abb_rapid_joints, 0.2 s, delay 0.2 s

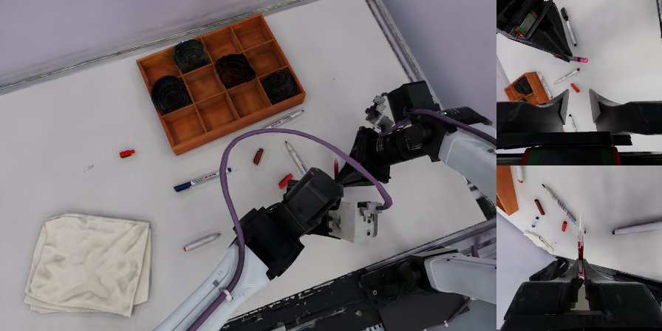R joints -9 85 49 -48 -32 30, 237 -234 88, 17 51 -84, -55 -66 -51, 9. L joints -64 112 85 -24 9 49, 219 -147 113, 13 -63 -76, -87 30 -39, 42. Camera 152 4 755, 26 -9 -96, -34 -94 0
T_ROB_R: MoveAbsJ [-8.6,84.8,49.4,-48.3,-31.5,30.3], vmax, fine, tool0;
T_ROB_R: g_MoveTo 9.0;
T_ROB_L: MoveAbsJ [-64.4,112.0,84.9,-23.6,8.6,49.0], vmax, fine, tool0;
T_ROB_L: g_MoveTo 42.0;

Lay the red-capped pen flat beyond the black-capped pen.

T_ROB_R: MoveAbsJ [-6.3,87.7,54.9,-46.4,-13.9,51.0], vmax, fine, tool0;
T_ROB_R: g_MoveTo 0.0;
T_ROB_L: MoveAbsJ [-60.4,122.1,98.0,-35.6,1.7,28.1], vmax, fine, tool0;
T_ROB_L: g_MoveTo 42.7;
